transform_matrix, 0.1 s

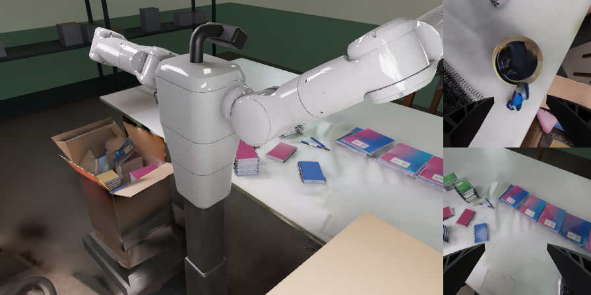R 459 -369 449, 50 31 -81, 52 -85 0, 89. L 259 460 86, 4 -13 -99, -90 -44 2, 88. Camera -534 -645 779, 58 63 -52, 74 -68 0
right matrix: 0.688 0.522 0.504 0.459 0.422 -0.853 0.307 -0.369 0.590 0.002 -0.807 0.449; gripper: 0.089
left matrix: 0.439 -0.897 0.045 0.259 -0.889 -0.441 -0.126 0.460 0.133 0.015 -0.991 0.086; gripper: 0.088

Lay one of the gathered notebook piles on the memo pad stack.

right matrix: 0.689 0.522 0.503 0.459 0.422 -0.853 0.307 -0.369 0.590 0.001 -0.808 0.449; gripper: 0.090
left matrix: 0.369 -0.928 0.054 0.268 -0.919 -0.373 -0.127 0.441 0.138 -0.003 -0.990 0.117; gripper: 0.089
